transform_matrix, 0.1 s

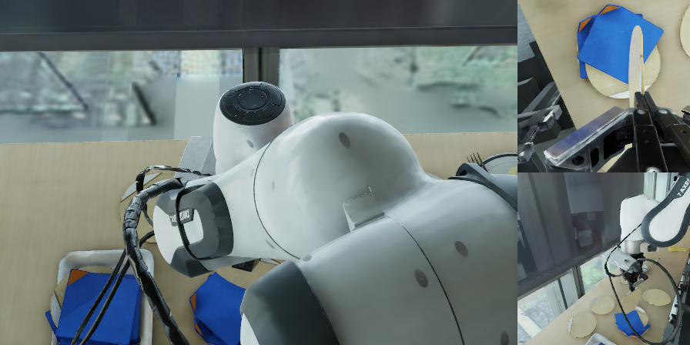R 515 193 172, 0 1 -100, 96 -27 0, 3. Camera -10 190 1211, 53 0 -85, -1 -100 0
matrix: 0.269 0.963 0.001 0.515 0.963 -0.269 0.007 0.193 0.007 -0.001 -1.000 0.172; gripper: 0.003

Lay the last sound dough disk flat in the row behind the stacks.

matrix: 0.266 0.964 0.001 0.528 0.964 -0.266 0.006 0.188 0.006 0.000 -1.000 0.171
